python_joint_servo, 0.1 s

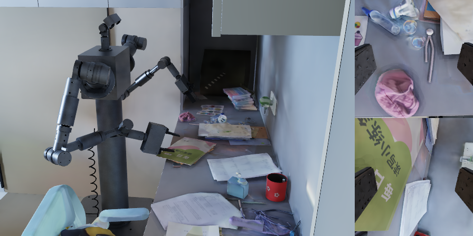R joints 81 -91 -128 -117 -31 31 -46, 312 -93 84, 81 46 -36, 31 19 93, 77. L joints 93 113 -86 -137 7 93 -11, 377 433 163, 59 -1 -81, -2 -100 0, 78. Camera 516 -1836 860, -10 93 -34, 99 11 0
right.servo_j([1.419, -1.591, -2.227, -2.038, -0.546, 0.539, -0.809])
right.gripper.move(0.077)
left.servo_j([1.621, 1.964, -1.493, -2.386, 0.128, 1.626, -0.196])
left.gripper.move(0.078)

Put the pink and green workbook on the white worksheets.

right.servo_j([1.309, -1.450, -2.225, -2.083, -0.592, 0.340, -0.737])
right.gripper.move(0.078)
left.servo_j([1.609, 1.960, -1.497, -2.384, 0.124, 1.636, -0.199])
